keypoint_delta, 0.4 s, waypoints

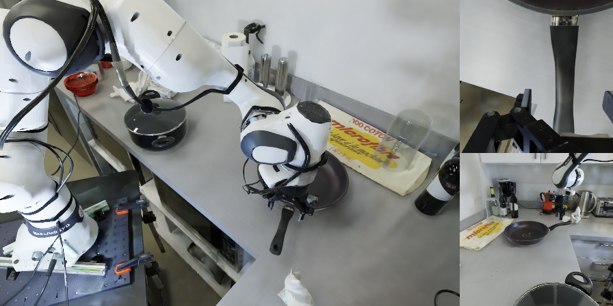R 153 653 432, -2 100 -1, 90 2 -43, 77. Camera 779, 0 70 72, 100 0 0

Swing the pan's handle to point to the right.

R501548499512501497498498508
